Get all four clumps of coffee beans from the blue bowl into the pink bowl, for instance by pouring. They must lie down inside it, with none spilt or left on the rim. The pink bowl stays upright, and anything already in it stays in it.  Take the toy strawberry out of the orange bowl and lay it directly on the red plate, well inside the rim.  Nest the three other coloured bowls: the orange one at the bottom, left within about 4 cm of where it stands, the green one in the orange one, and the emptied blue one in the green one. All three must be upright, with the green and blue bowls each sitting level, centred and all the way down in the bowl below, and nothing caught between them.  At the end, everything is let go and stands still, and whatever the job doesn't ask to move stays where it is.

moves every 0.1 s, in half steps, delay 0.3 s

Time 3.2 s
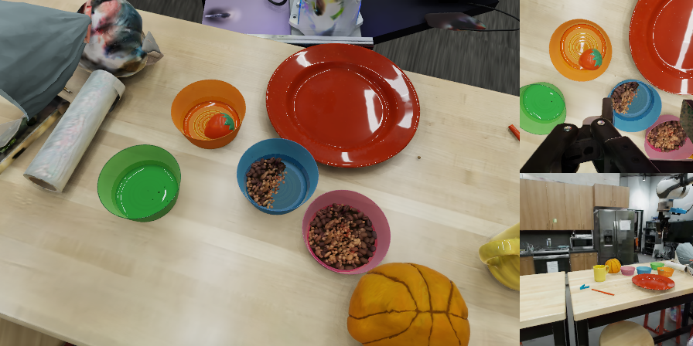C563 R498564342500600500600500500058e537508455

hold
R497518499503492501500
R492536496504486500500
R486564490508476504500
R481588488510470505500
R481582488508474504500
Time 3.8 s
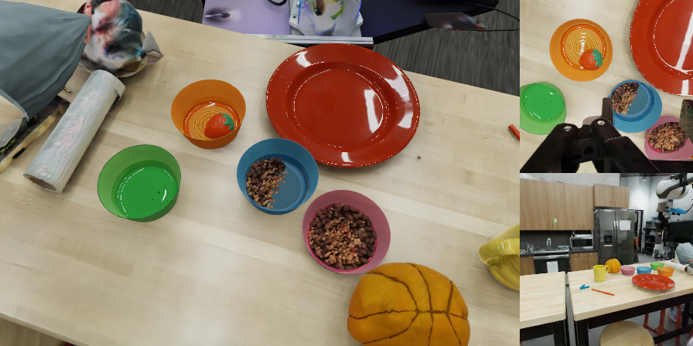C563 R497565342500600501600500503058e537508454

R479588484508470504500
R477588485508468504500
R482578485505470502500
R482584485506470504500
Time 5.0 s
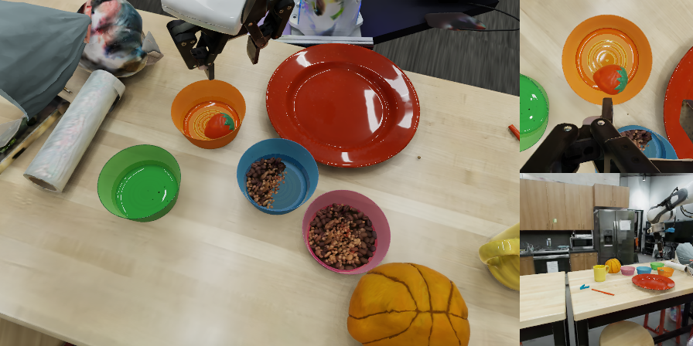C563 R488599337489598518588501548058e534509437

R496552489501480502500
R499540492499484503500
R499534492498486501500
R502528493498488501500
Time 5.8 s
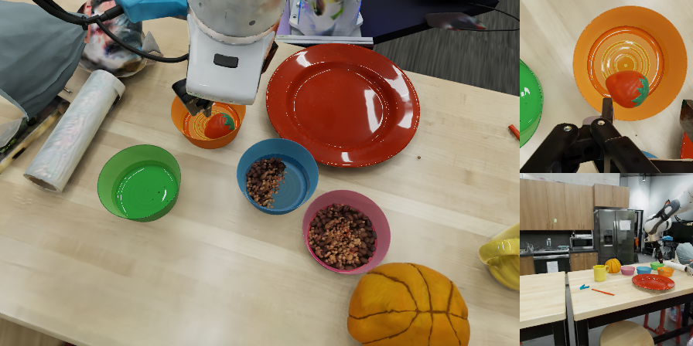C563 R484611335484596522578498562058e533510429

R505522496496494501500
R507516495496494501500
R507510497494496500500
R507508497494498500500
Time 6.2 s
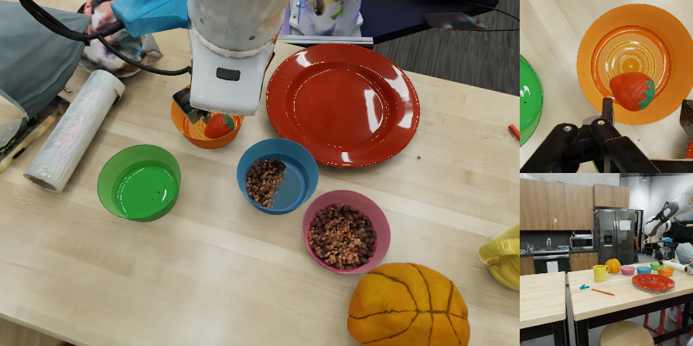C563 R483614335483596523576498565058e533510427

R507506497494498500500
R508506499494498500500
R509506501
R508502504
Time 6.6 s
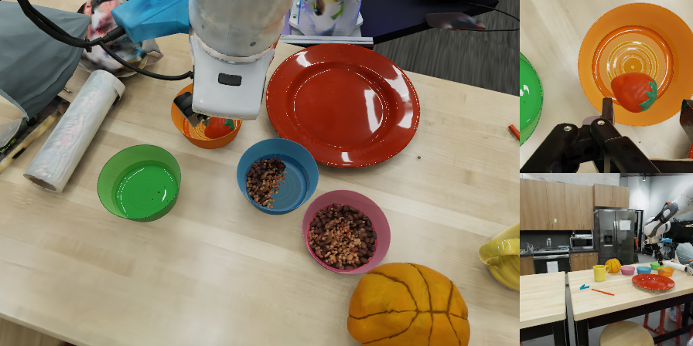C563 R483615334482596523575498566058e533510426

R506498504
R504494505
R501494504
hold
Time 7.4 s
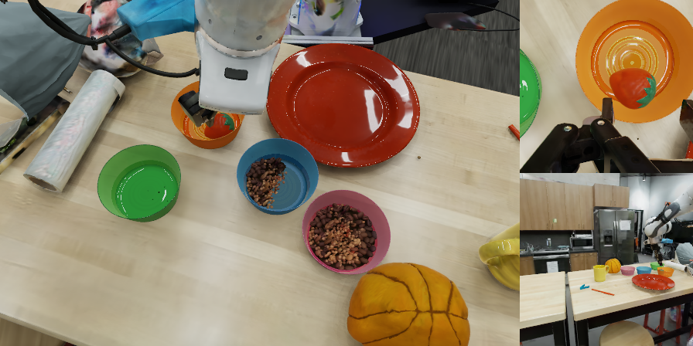C563 R484615335482596520574500567058e533510428

hold
hold
hold
hold
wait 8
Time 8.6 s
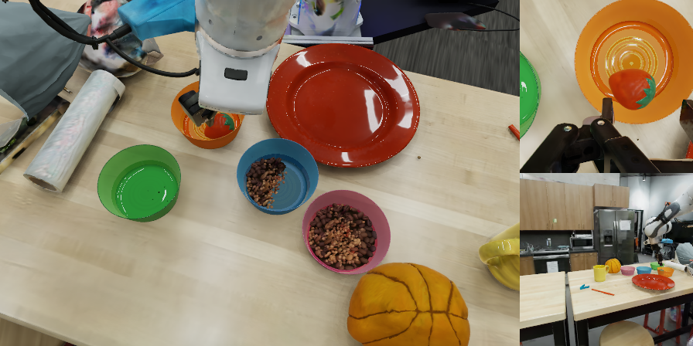C563 R484615335482596520575500566058e533510428

hold
R494522500
R487548505
R483570511
R477586519
R481576522
R482560522
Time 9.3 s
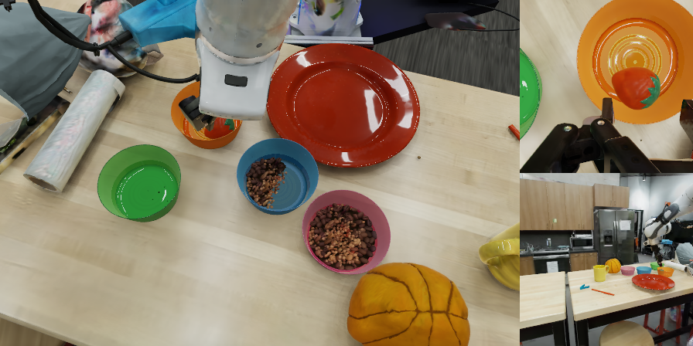C563 R484619334482596520575500567058e533510426

R489538517
R492522514
R494512513
R495508510
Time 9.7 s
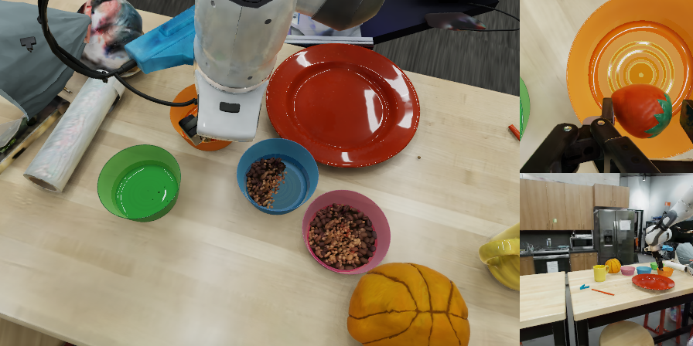C563 R481630336482596521575500566058e532512422

R495506510499500498460
R495504510499502498460
R495504510499502498460
R495504510499502498460
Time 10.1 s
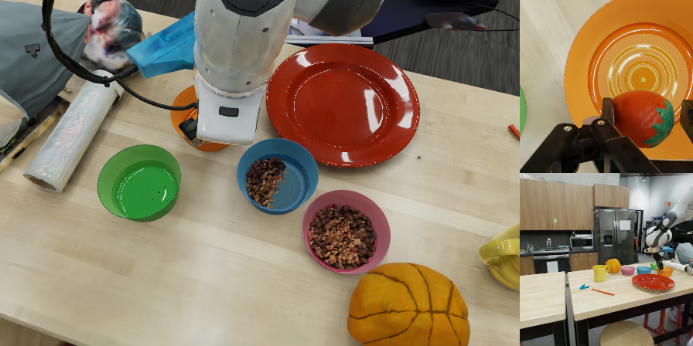C563 R481631336482596521575500567055e532512422

R496506512499500498460
R497506510499500498460
R502506510499500498460
R502504510
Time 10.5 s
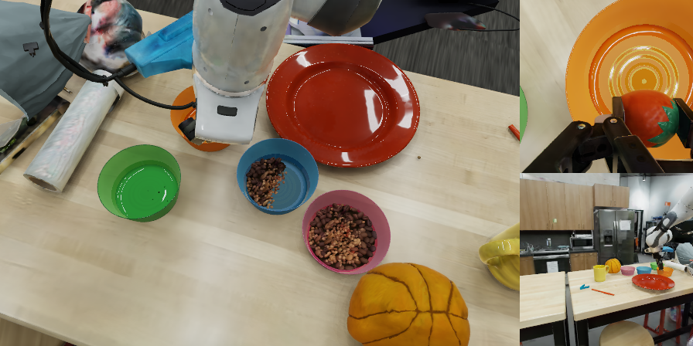C563 R481631336482596521575500566043e532512422

R504504509
R504504509
R504504509
R504480509
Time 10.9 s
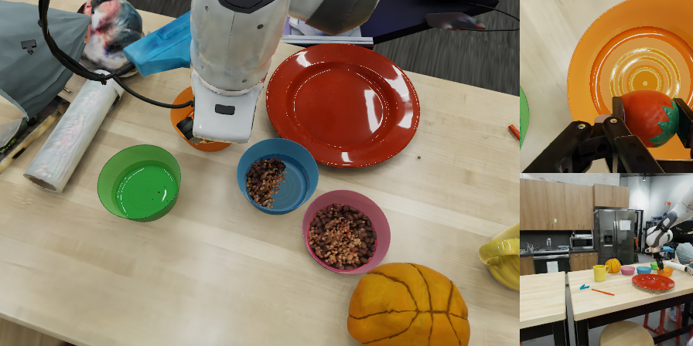C563 R480631336482596520575501566043e532512422

R504454509
R512414510
R523376511
R538370509
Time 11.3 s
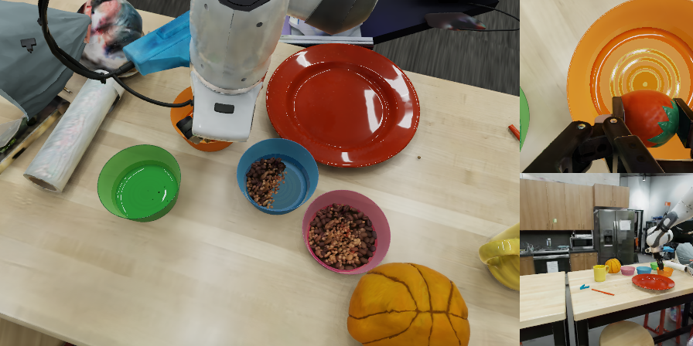C563 R480630337482596520575501566043e532511424

R548378510
R541416508
R530448506
R518472502
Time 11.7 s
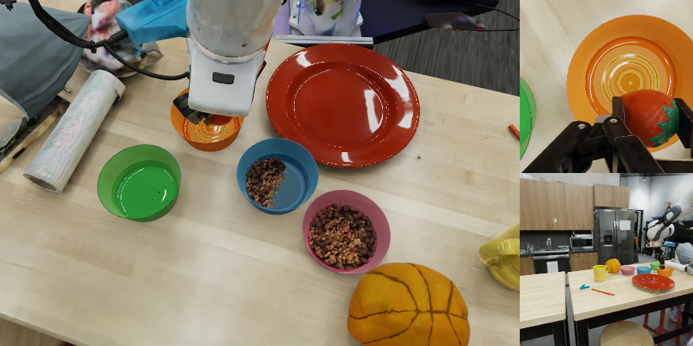C563 R483617338483597519576501565043e533510430

R513484500
R513486500
R513486500
R510486498
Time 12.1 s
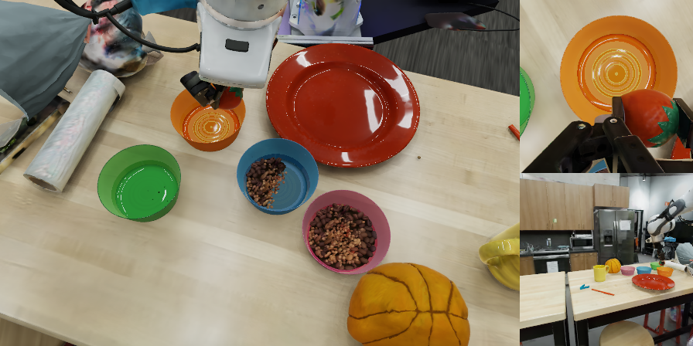C563 R485612339483597519575501566043e534509435

R505486496
R500488496
R499492496
R497496499
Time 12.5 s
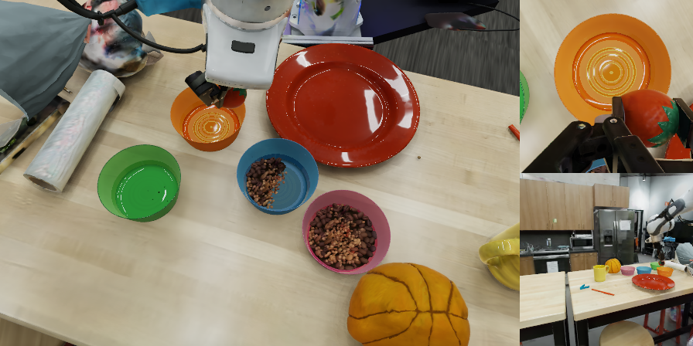C563 R487611339483596520575499566043e534509435

hold
hold
hold
R524504508500504500490
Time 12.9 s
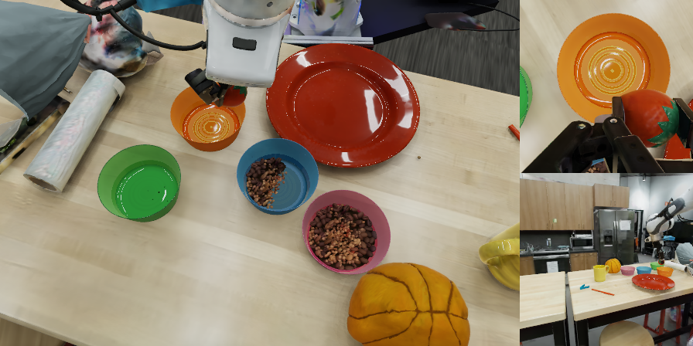C563 R487610339482596520575500566043e534509435

R550504513500508500490
R577506523500514500490
R594508529500516500490
R601510535499518498490
R604512538497518497490
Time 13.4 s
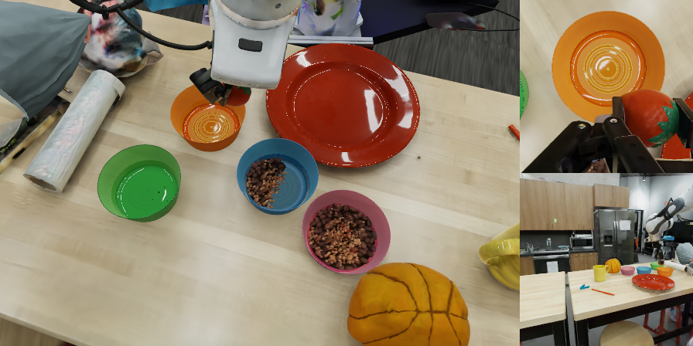C563 R491610339482596522577500563043e535509435

R605512540496518495490
R605512542496520495490
R579510534498514494490
R578510533498514494490
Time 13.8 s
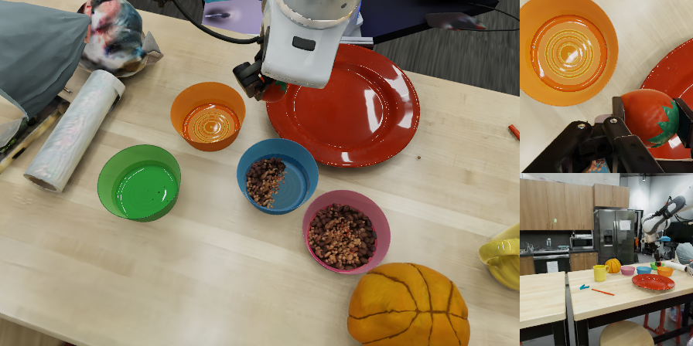C563 R505611342482596524582501557043e537508439

R581512534498516494490
R594516535498518494490
R575514530498514494490
R564536527498512494490
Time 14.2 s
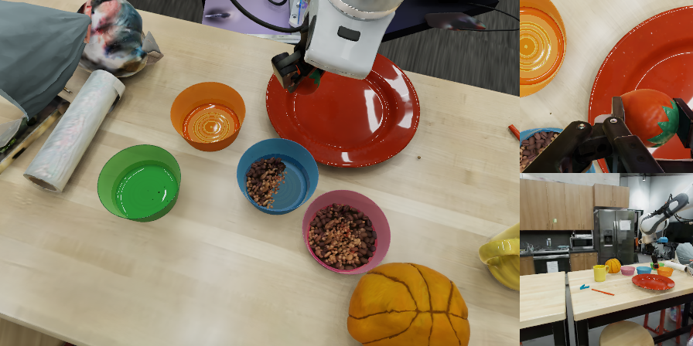C563 R516611346484596525586501551043e538508443

R550554524498512494490
R544566522498510494490
R535570513496508495490
R524566506496504495490
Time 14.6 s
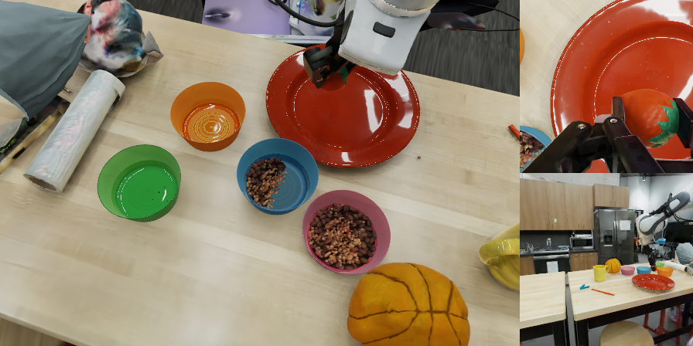C563 R525613349485596526589501546043e539508445

R515560501496504495490
R512552498496502495490
R509546496496502495490
R509538496498502494490
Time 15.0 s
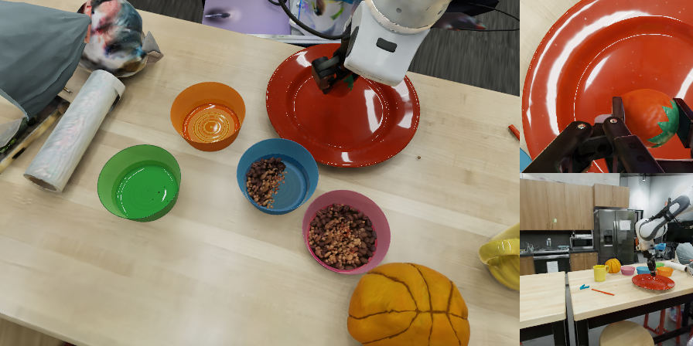C563 R529622352486596526590501543043e539508444

R509534496498502494490
R507534495496502495490
R507534495496502495490
R507532497496504495490
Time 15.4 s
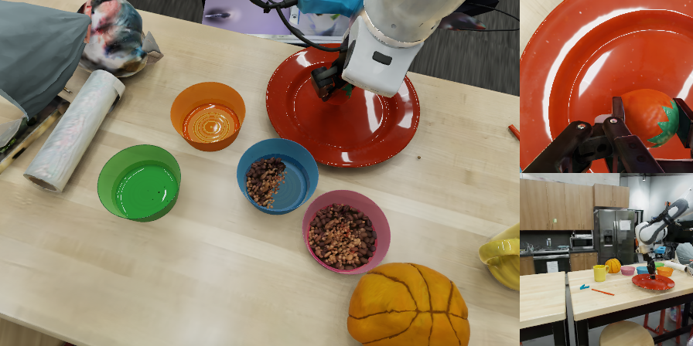C563 R529626352486595526590501544043e539508442

R507528497496504495490
R506522498496502495490
R506520498498502494490
R506518498498502494490
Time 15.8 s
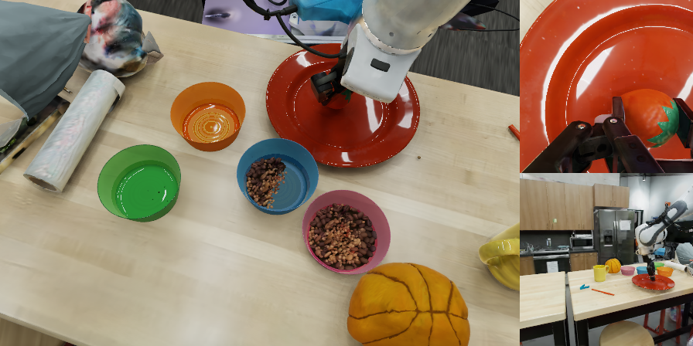C563 R529628351486596526590501543043e539508441

R506518498498502494523
R506518498496502495523
R504514499499502496523
R502510499499502496516
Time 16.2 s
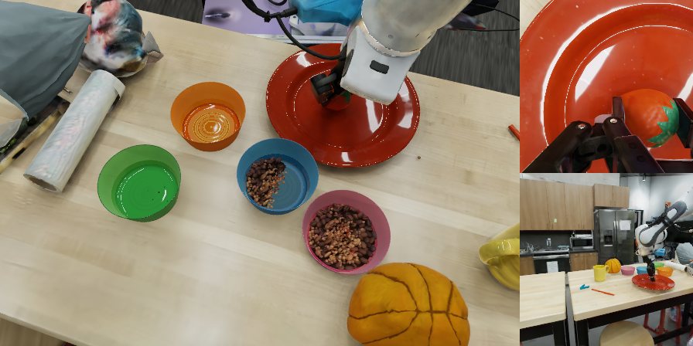C563 R530629351487596526590501543043e539508441

R499504498499502498506
hold
hold
hold
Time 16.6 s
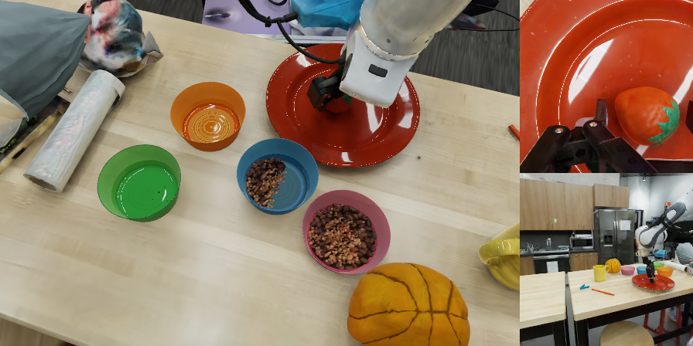C563 R531631351488596525591500542066e539508440

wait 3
R502478495
R505454490
R507416478
R508382471
R482376458496496501460
R455384448491496504460
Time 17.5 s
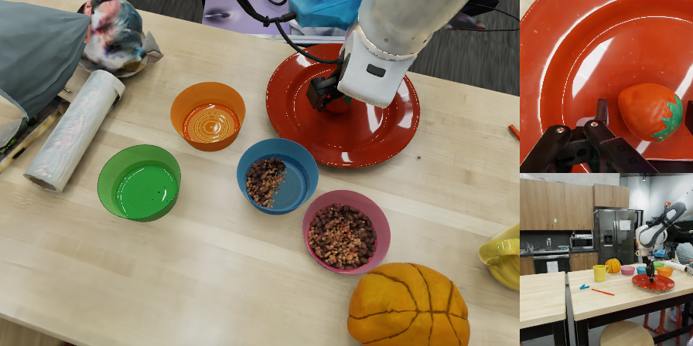C563 R530628350489596524591500541065e539508441

R431424451489496504464
R410458459489496506474
R404482465492496507484
R404496461491496510494
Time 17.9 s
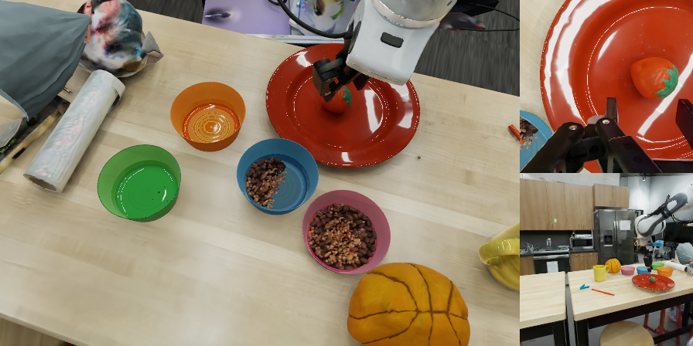C563 R528614343489597520591502542047e539508443

R405500457489496511500
R409502455489496511500
R408502453488496509500
R405502452488496509500
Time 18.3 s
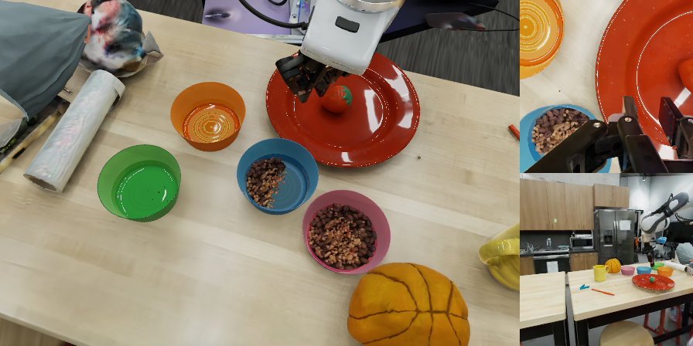C563 R513611337487598512591507542026e538508443

R405502452488496509500
R405502452489494511500
R405504450489494511500
R407504451489494511500
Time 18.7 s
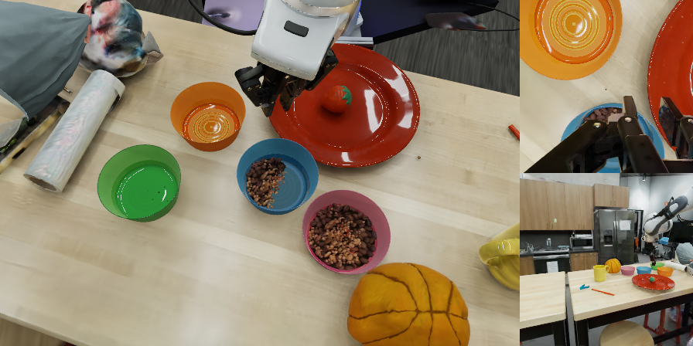C563 R500612332485599505590512541026e536508440

R410502453489496511500
R416502457491496510500
R427500459493496509500
R438500466495496508500
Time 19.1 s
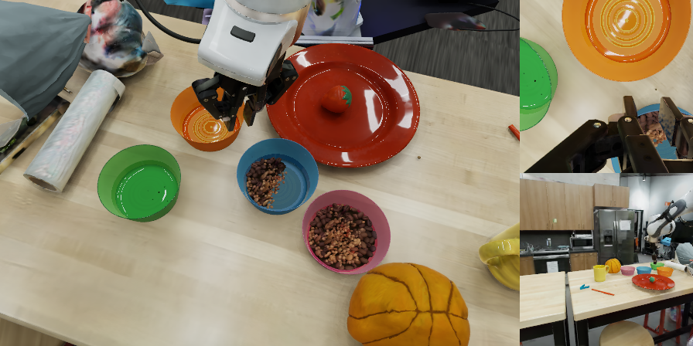C563 R487613326482598497590518541026e534509436

R453500471496496506500
R462500474498496505500
R467498476498496505500
R472498476498496505500
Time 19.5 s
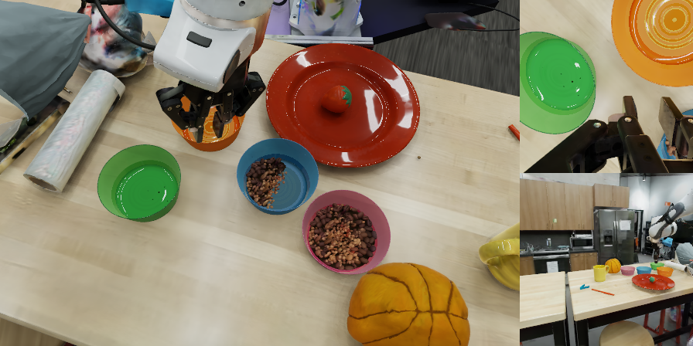C563 R478613322479598492589522540026e533509432

R475498479
R475498479
R476498481499496503500
R475498479
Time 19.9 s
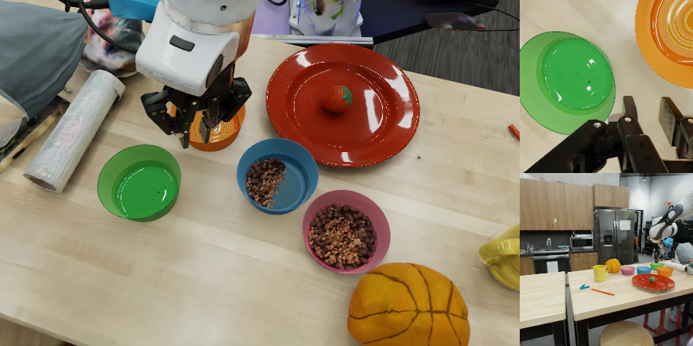C563 R474613320478597490588524540026e532510430

R483498483
R490498485
R494498485
R497496486
